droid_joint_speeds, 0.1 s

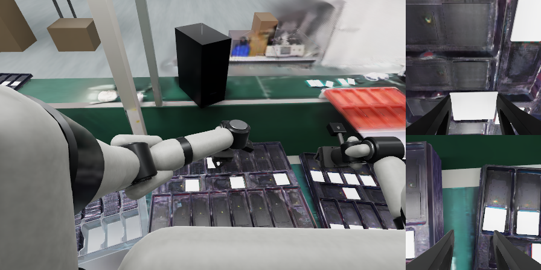R joints 12 37 18 -118 31 69 -8, 491 -373 90, 52 1 -85, 1 -100 -1, 41. L joints -33 3 -62 -74 -49 63 -78, 501 -4 56, -1 10 -99, -100 -10 0, 46. Torso joints 720. Base. Camera 62 56 656, 69 -1 -73, 1 -100 2

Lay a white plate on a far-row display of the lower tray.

[0.00, 0.00, 0.00, 0.00, 0.00, 0.00, 0.00, 0.53, 0.03, -0.17, 0.04, 0.21, -0.04, -0.05, 0.03, 0.51, 0.000, 0.000, 0.000, 0.00]
